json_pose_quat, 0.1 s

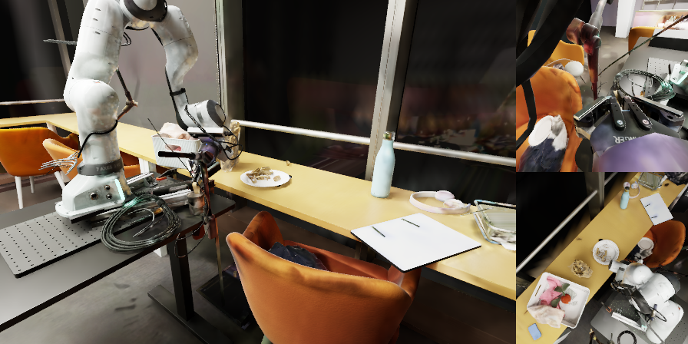R 198 -234 125, -77 -44 -46, -50 87 0, 12. Camera -306 -961 466, 70 62 -34, 66 -75 -1
{"arm": {"position": [0.198, -0.234, 0.125], "rotation": [0.501, 0.221, -0.826, 0.134], "gripper": 0.012}}

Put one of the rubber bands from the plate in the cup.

{"arm": {"position": [0.204, -0.234, 0.100], "rotation": [0.498, 0.223, -0.827, 0.133], "gripper": 0.000}}
